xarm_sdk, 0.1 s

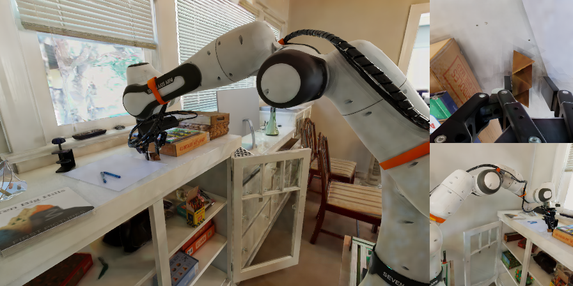R 782 34 16, 19 -17 -97, 28 95 -12, 39. Camera 125 526 294, 56 -78 -29, -82 -57 -2
arm.set_servo_cartesian([782.4, 33.6, 16.1, -173.2, 13.2, 165.1])
arm.set_gripper_position(381)

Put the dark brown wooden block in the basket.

arm.set_servo_cartesian([774.6, 30.7, 17.6, -173.2, 13.9, 165.8])
arm.set_gripper_position(386)
